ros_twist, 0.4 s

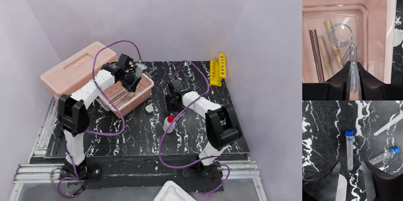R 319 -182 51, 37 6 -93, 13 -99 -2, 38. L 412 43 147, 34 -44 -83, -77 -64 2, 11. Camera -153 -28 897, 54 -3 -84, -2 -100 2

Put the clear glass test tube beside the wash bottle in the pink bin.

right_twist: {linear: {x: 0.000, y: 0.001, z: 0.002}, angular: {x: 0.00, y: -0.01, z: 0.01}}
right_gripper: {position: 0.038}
left_twist: {linear: {x: -0.006, y: 0.086, z: -0.090}, angular: {x: 0.04, y: 0.02, z: 0.04}}
left_gripper: {position: 0.003}
